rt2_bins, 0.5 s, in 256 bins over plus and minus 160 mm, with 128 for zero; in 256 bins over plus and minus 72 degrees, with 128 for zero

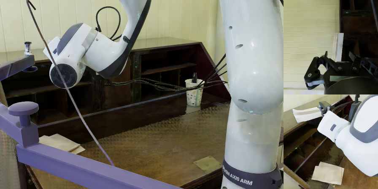R 667 132 274, 89 -46 1, 0 -1 -100, 88. Camera -390 557 468, 79 -53 -30, -55 -83 0

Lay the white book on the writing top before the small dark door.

0 154 111 125 128 128 132 0
